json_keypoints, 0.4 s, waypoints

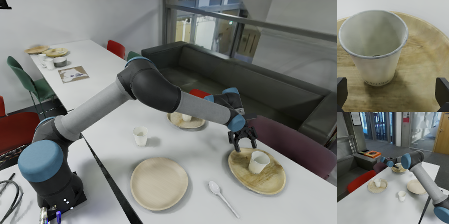R 754 -291 82, -26 -72 -64, -95 32 2, 85. Camera 87 -523 735, 49 63 -60, 80 -60 3
{"arm": {"points": [784.8, -204.2, 159.6, 803.2, -307.6, 81.6, 704.3, -273.7, 83.4]}}

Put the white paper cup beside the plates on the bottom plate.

{"arm": {"points": [750.4, -135.5, 178.0, 716.4, -235.7, 100.8, 646.6, -157.3, 101.2]}}
